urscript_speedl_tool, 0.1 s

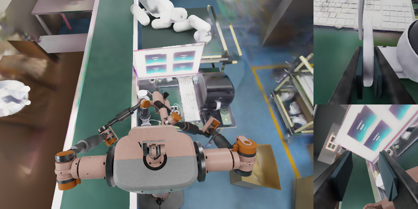R -8 961 662, -13 25 96, 60 79 -13, 31. L 87 1252 691, 78 61 14, 18 0 -98, 8. Camera 1309, -2 87 50, 100 3 0

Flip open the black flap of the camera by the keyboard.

speedl(in_tool([0.000, 0.000, 0.000, 0.00, 0.00, 0.00]), a=5) # right
rq_move(152) # right
speedl(in_tool([-0.010, -0.001, 0.007, 0.00, 0.00, 0.00]), a=5) # left
rq_move(255) # left
